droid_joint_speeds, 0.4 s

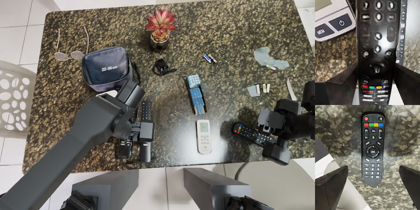R joints -22 89 66 -68 0 -87, 240 -351 95, -2 1 -100, 90 -43 -2, 69. L joints -30 93 72 -69 0 -25, 243 109 99, -2 0 -100, -8 -100 0, 39. Camera 178 -3 655, 28 2 -96, 0 -100 -2

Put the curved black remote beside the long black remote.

[0.00, 0.00, 0.00, 0.00, 0.00, 0.00, 0.18, -0.60, 0.57, 0.60, -0.02, -0.02, -0.76, 0.73]
